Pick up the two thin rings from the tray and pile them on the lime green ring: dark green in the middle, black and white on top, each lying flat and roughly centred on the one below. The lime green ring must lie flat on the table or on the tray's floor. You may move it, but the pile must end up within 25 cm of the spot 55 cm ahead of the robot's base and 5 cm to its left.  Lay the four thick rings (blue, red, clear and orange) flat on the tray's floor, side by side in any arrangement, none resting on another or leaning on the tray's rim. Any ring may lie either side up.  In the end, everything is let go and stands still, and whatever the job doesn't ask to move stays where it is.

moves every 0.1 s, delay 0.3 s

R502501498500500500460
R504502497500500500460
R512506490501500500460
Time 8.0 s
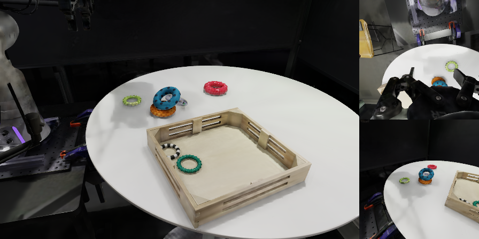C533 R434544423501598480504520598088e315484412

R520511483501499500460
R530516474502499500461
R535519467502499500472
R538521464502499501481
R538521463502499501491
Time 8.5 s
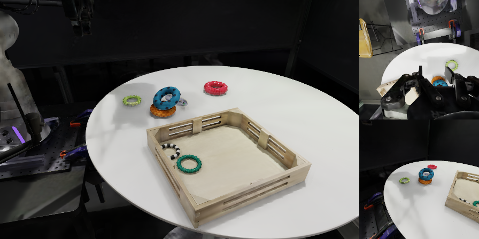C533 R436546422501598481504519598050e317483411

R539521464
R539519464501498501500
R540518464
R541516463501498501500
R542516463501499501500
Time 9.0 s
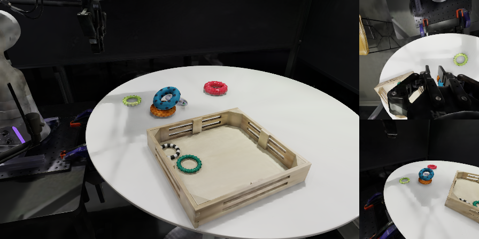C533 R448553411501599485503515599026e327475413

R542516462501499501500
R542517462501499501500
R542517461501498501500
R543517461
R543517461501498500500
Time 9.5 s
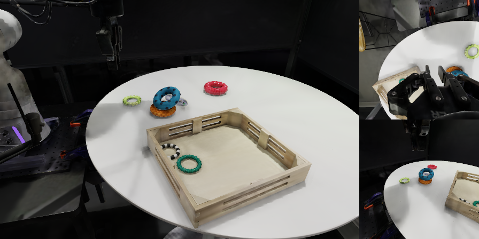C533 R461560401501599488502512599026e342468412

R543517461
R542518462501498500500
R542518463502498501500
R542518464
R543518465503499500500
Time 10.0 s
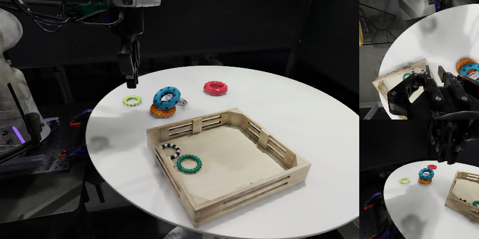C533 R474567389501600491501509600026e360464411

R544519465503499500500
R544519466503499500500
R544520465503499500500
R544521465503499500500
R544522465503499499500
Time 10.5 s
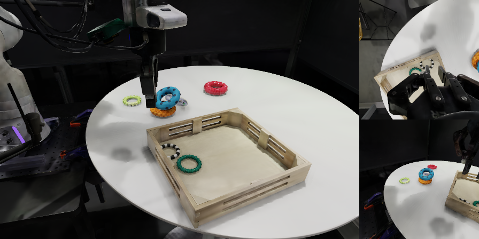C533 R486574377500600493499507600026e378463409

R541522467503499499500
R537521470
R532518475502499499500
R527515479
R523513483
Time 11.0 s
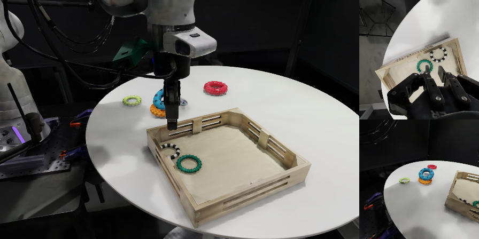C533 R499582367499600497498503600026e396467408

R519510486502499499500
R516508489
R514506491
R511506493
R510506494
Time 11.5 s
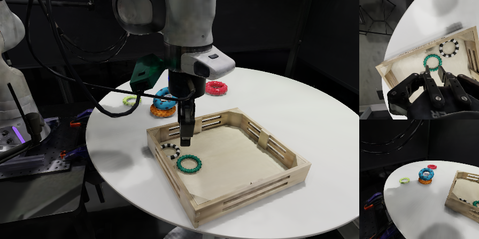C533 R506588361498600498497502600026e406472406

R509507495
R509507495
R508504496
R507502496502499497500
R507500497502499497500
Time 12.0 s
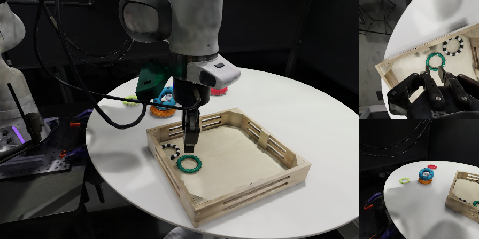C533 R507591359498600499497501600026e410473406

R507498497
R506498497
R506498498
R505499498
R503500499
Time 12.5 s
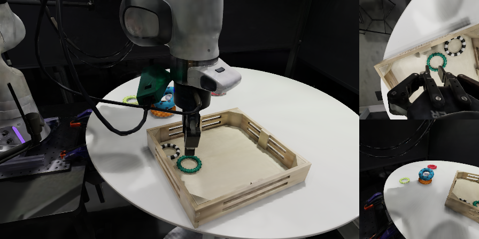C533 R508592359498600499497501600026e411474405

R502500500
hold
hold
hold
hold
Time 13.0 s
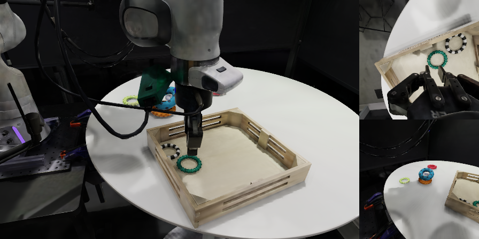C533 R509592358500600500496500600026e411474405

hold
R499514498
R498527497
R497537497
R496541499
R496535501
R496527502
R497518502
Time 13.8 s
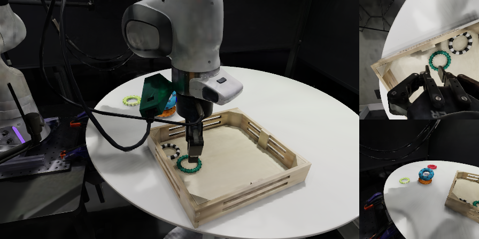C533 R510598357500600500496500600026e414476404

R496512502
R496507502
R496504502
R496502502
R496501503
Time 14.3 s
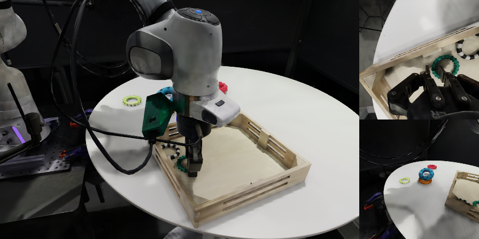C533 R510608357500600500496500600026e419480403

R496500503
R496500503
R495500502500500500494
R496500502500500500494
R496499502500500500492
R495499503
R495499503500500501480
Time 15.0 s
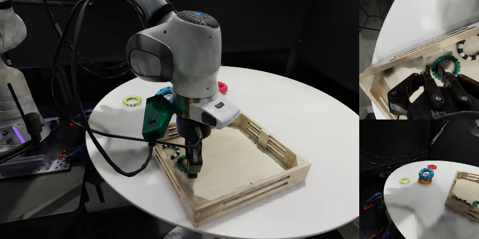C533 R510609357500600500496500600023e419480403

R496499503500500501483
R498499502500500501486
R499499501500500501487
R499499500500500501487
R500499500500500501487
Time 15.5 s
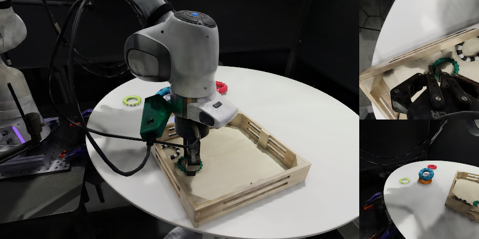C533 R509609358500600500497500600013e419479403

hold
hold
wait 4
R501497499
R501495498
R502483498
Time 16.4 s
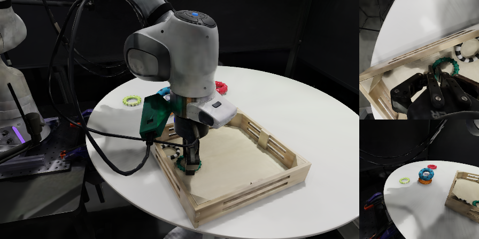C533 R509609358500600501496499600012e418479403

R502470497
R503454496
R502444496
R501456496
R501472496
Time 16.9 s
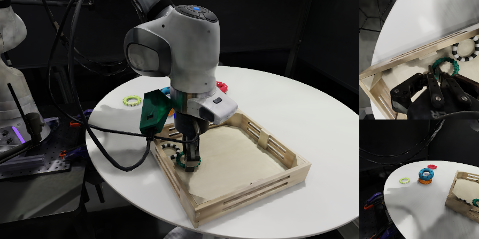C533 R508605359499600501496499600012e417478403

R500489495
R501499495
R501502494
R501502494
R502502495
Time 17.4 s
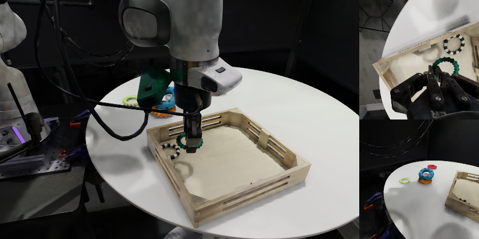C533 R509592359500600502495498600012e411474404

R502502497
R503502498
R503501498
R503500498
R504500498
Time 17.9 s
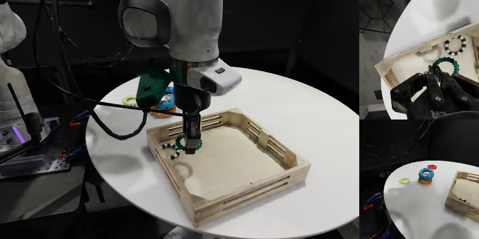C533 R508592358499600501496499600012e411474404

R504500498
R503500499
R502500499
hold
hold
hold
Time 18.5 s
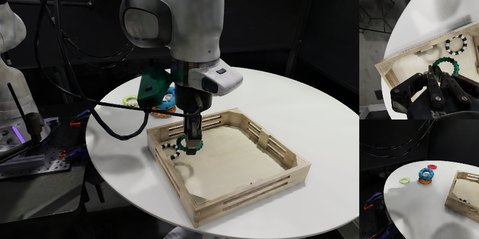C533 R509592358499600500497500600012e411474404

hold
R499498502
R497495504
R491493515
R485490525
R477490536
R469490544
R464492548
R461493550
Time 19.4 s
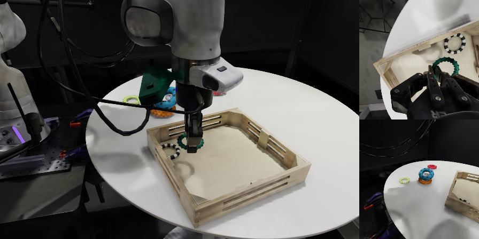C533 R509592360499600499497501600012e410474405

R460495550
R460495550
R460496549
R460496549
R461497548
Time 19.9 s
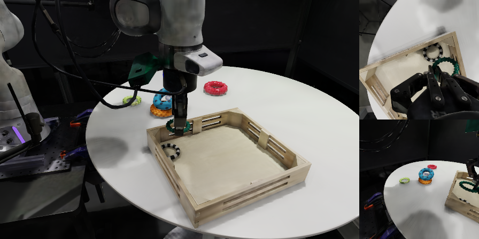C533 R501591376498600499497501600012e401469409

R461497547
R461497547
R462497546
R462497546
R462498545
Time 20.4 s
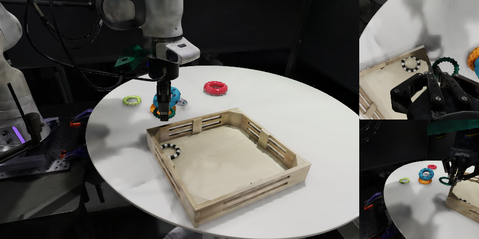C533 R491591392498600500497500600012e390465411

R462498544
R462498543
R463498543
R463499542
R463500542
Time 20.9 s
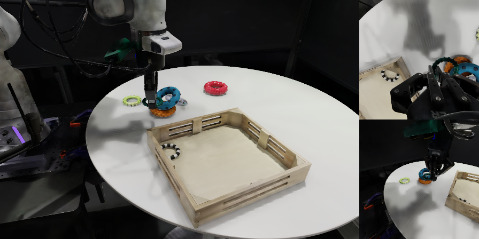C533 R481592409498600500496500600012e381463413

R463502541
R464504541
R464507540
R467511537
R470513532
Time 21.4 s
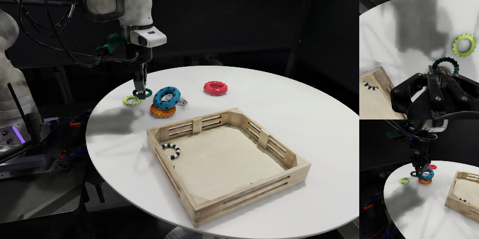C533 R471593425498600499496501600012e372462415

R474513527
R479514519
R484514513
R487514508
R489514506
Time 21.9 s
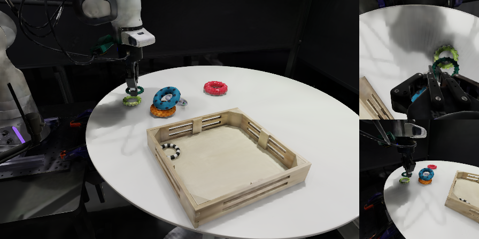C533 R463597438499600498495502600012e369462416

R491512506
R492512505
R493512505
R493513504
R493513504
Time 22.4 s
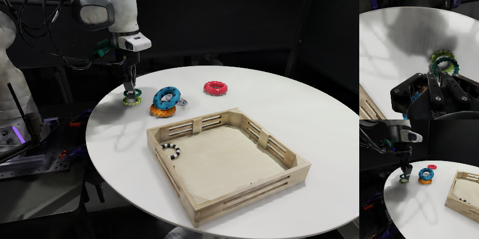C533 R461601440500600499495501600012e370462417

R493510503
R493507503
R493505503
R493503503
R493503503
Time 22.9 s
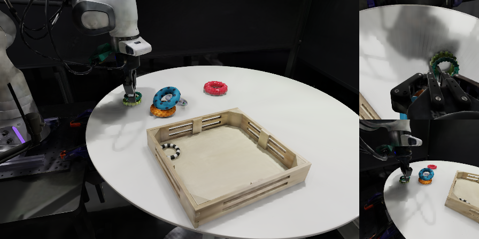C533 R461604440500600499495501600012e373462417

R494502502
R496501500
R498500499
R499499498
R500498498
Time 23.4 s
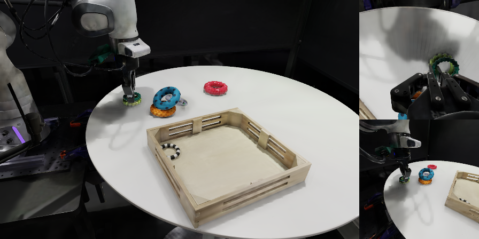C533 R459606441499600500496500600012e374463418

R500498498
R500498498
R500498498
R500498499
hold
hold
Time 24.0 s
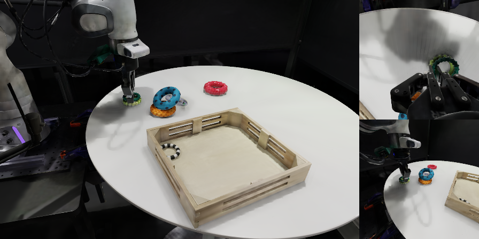C533 R459606441499600500497500600012e374462418

hold
hold
hold
hold
R500500500500500500514
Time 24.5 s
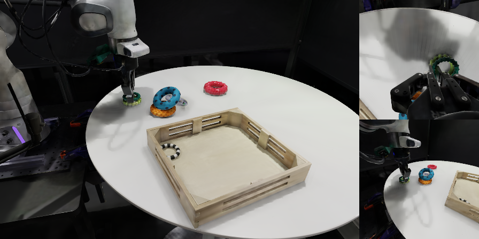C533 R459605441500600500497500600012e373462417

R500501500
R500500500500500500512
hold
R500494500
R500487500
R502476496500499500500
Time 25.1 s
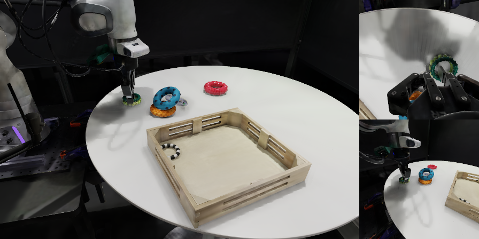C533 R459605441500600500496500600025e373462417

R503466491499497501500
R510466480499495501500
R517469470500493500500
R522477461500492501500
R524483455499492501500
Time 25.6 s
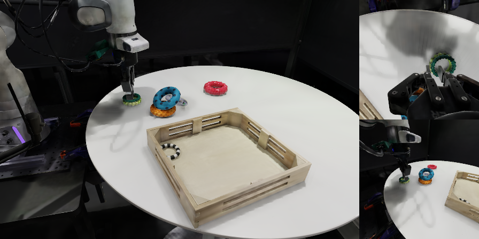C533 R459600440500600500495500600024e368462416

R526488453498491502500
R527491453497491502500
R528494453497490502500
R529497453497490503500
R529500452497490503500
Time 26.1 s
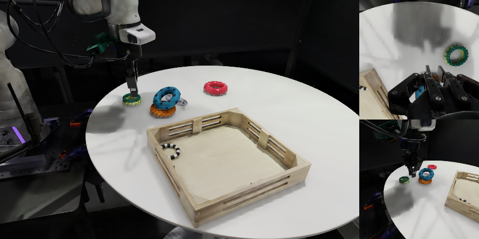C533 R466592427502600502485498599024e365463414

R530501451497491503500
R530501450497491503500
R530501449496490504500
R530501449496490504500
R531501449496490504500
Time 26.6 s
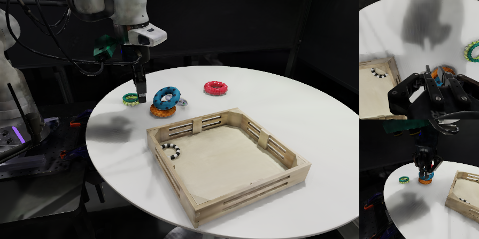C533 R475589412503600503474498597024e370463412

R531502449496491504500
R531502449497491504500
R531503449497491504500
R531504450498491503500
R524505465499494503500
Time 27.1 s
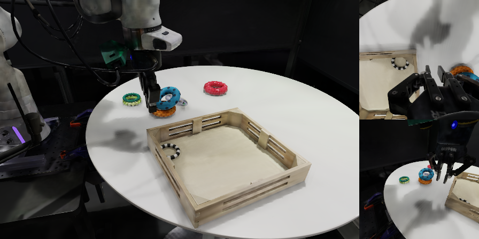C533 R483587395503600502463499593024e379463411

R523507468499494503500
R521508471499494504500
R521508472499495503500
R517508477499497503500
R515509480499497503500
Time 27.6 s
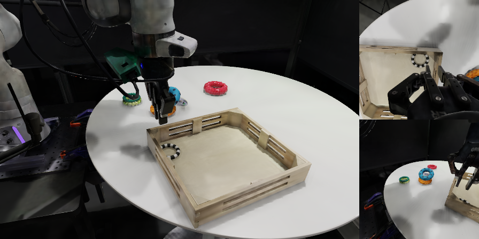C533 R491587381503600501454501589024e388465409

R513510482499497503500
R513510484499497503500
R512510484499498503500
R511509486499498503500
R509510488499499503500
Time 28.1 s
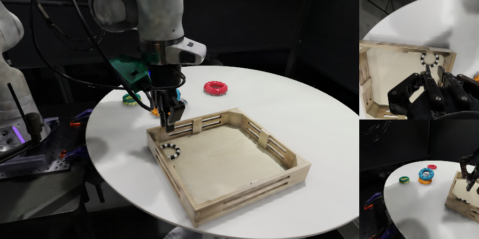C533 R495588375502600500450501587024e393466408

R508512490499499503500
R507513491
R507513491499499502500
R507510492
R508508493
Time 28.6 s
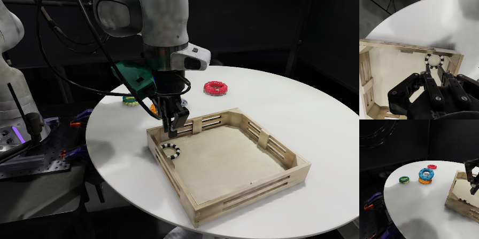C533 R496590372502600500448501585024e397467408

R508506493
R508505494
R508505494
R508505494
R507505494
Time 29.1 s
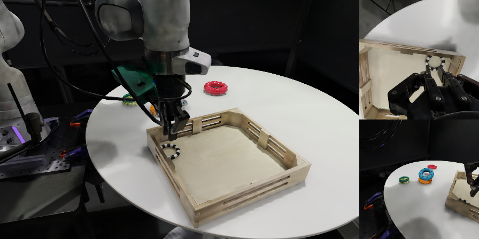C533 R496592371501600501447500585024e399468408

R505504496
R503503498
R502501501
R501499502
R500498502
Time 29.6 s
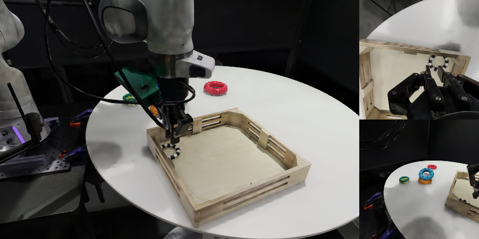C533 R498593369500600500447500585024e401469408

R499498502
R498499501
R498499501
R498499501
R498499501
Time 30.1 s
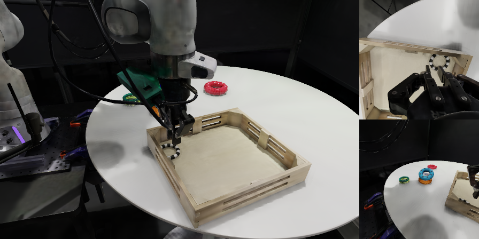C533 R499594370500600499447500585024e402469408

R498499501
R498499501
R499512503
R500526504
R500535503
R501540502
R502536501
R502529501
R503521500
R502516500
R502511500
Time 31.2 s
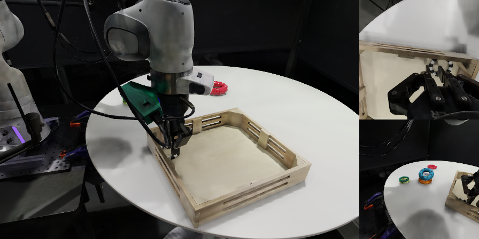C533 R498603370500600500448500585024e406471408

R502509500
R502507501
R502507501
R502506501
R501506500
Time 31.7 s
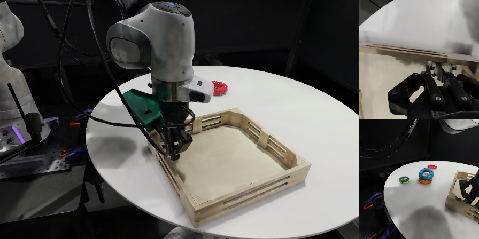C533 R498607370499600499448500585024e409473408

R501506500
R501506500
R501506500501499500493
R500504499501499500493
R500502499500500500477
R501500499500500500483
R501499500500500500485
R501499500500500500488
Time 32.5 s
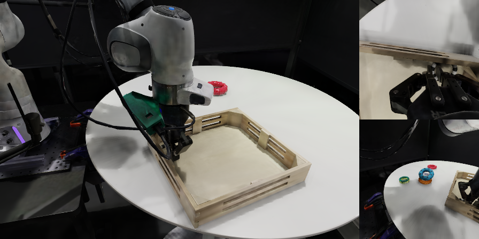C533 R498609371500600500447500585016e410473407

R501499500500500500488
R501499500500500500488
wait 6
R501497499
R501496500
R503483501
R504471503
R502456503
R498444504
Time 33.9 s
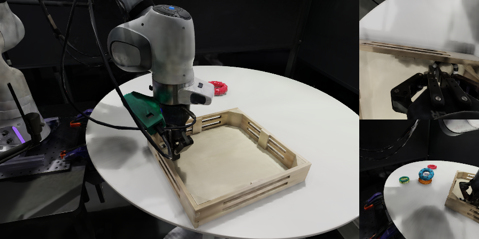C533 R499608370501600500447501585011e409473407

R494454503
R491470502
R490486502499501503490
R489496501498501504490
R490499500498501504490
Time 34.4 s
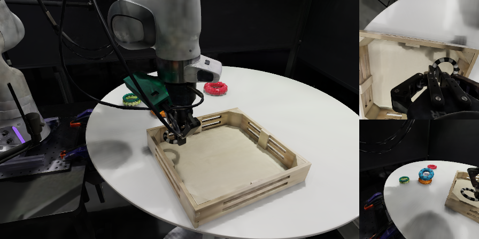C533 R503595371503600501446500584011e405470407

R490499500498501503490
R493499501
R495498501
R496498501
R496498501
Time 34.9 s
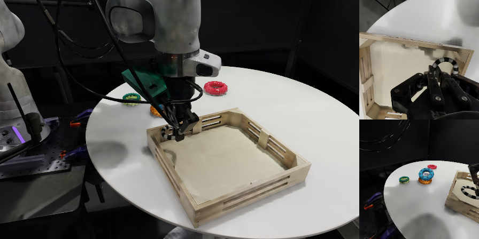C533 R501593371501600500447500585011e403470408

R497498500
R498499500
hold
hold
hold
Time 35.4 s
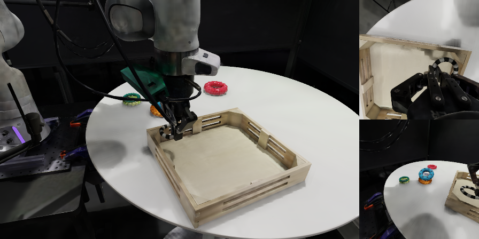C533 R500592371500600500447500585011e402469408

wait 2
R497497507
R493493514
R487492526
R481492536
R477494542
R475496545
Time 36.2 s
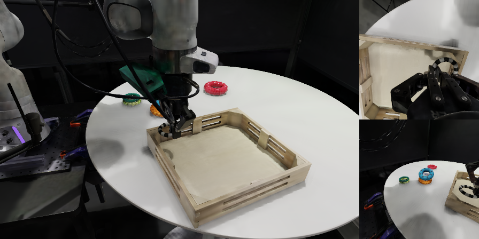C533 R499592373500600500447500585011e400468408

R474497545
R475499544
R476500544
R478500543
R478501543
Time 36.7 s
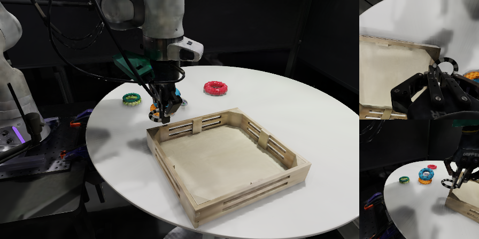C533 R491591388498600500447499585011e391465411

R479501542
R479501542
R479501542
R479501541
R480501541
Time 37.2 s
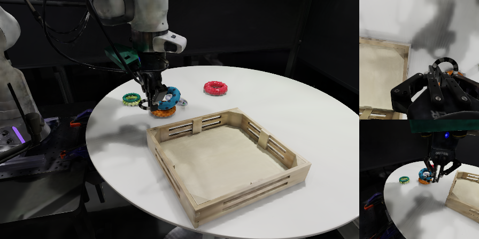C533 R482591405497600500447499585011e382463412

R480501541
R481502541
R481503542
R481504542
R488503530
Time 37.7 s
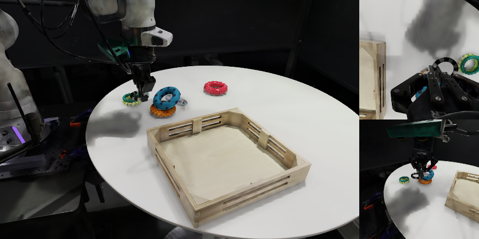C533 R473593421498600500446499584011e374463414

R490505527501501498490
R492506524502502498490
R493507525502502498490
R496505521502502498490
R498507518502502498490
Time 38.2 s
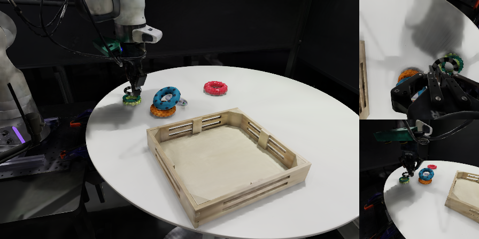C533 R465595434498600498446501584011e370462415

R500508515503502498490
R501510513503502498490
R501510512503502498490
R503509511503502499490
R504510510502502499490
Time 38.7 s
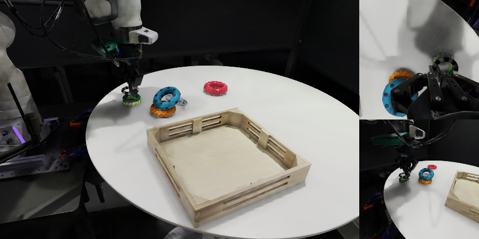C533 R462597439499600497445501584011e369462416

R506511509502502499490
R507513508502502499490
R507513507502502499490
R507510506502502500490
R507507506502502500490
